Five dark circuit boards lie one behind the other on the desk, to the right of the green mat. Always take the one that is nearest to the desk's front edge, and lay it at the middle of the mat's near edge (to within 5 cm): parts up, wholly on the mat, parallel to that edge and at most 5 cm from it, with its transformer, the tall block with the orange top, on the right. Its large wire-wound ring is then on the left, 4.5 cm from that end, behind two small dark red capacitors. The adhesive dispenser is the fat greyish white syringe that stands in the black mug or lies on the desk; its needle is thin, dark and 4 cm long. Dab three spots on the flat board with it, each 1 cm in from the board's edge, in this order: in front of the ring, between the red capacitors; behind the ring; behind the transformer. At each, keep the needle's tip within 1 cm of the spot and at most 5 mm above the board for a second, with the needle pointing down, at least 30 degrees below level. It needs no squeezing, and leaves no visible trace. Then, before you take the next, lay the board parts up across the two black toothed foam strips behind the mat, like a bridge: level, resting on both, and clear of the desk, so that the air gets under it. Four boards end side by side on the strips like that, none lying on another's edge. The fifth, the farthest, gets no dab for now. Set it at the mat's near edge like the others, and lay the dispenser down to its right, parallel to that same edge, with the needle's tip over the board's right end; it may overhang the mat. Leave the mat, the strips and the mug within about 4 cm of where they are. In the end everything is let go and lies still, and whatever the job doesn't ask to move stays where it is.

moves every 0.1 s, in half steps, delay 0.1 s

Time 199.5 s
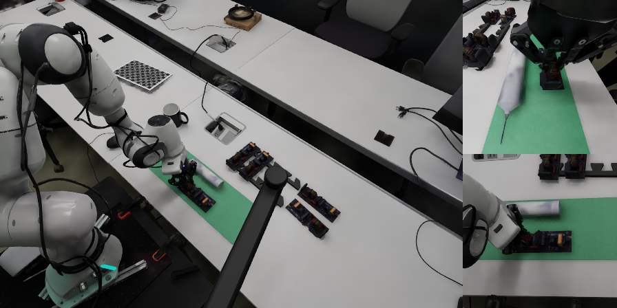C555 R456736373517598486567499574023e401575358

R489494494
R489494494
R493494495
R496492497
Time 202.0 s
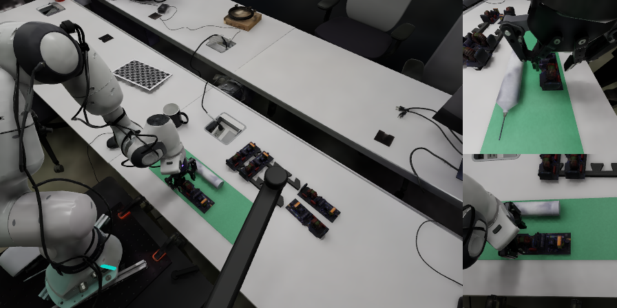C555 R455735372515598486567501574065e400573357

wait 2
R500476500
R500448500
R499416504504500503500
R492392509509500508500
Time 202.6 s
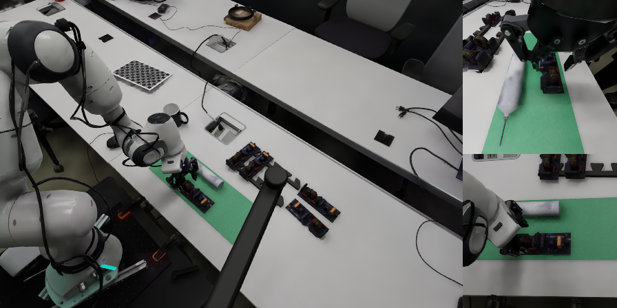C555 R457732372517597484566501575065e399572355

R491398515519502518510
R491414515525502529510
R500442520534500539507
R516460525539498544500
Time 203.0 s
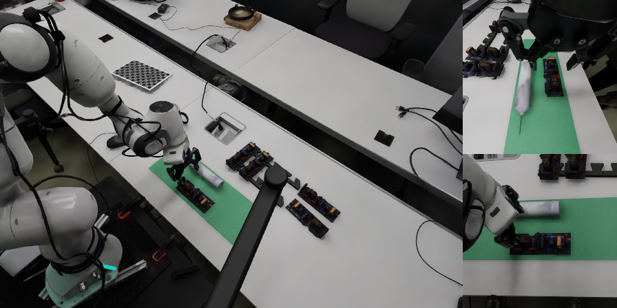C555 R459721375511599489567501574075e399564346

R526470535544498547500
R534476545545498545500
R537478554545498543500
R536482559545498541500
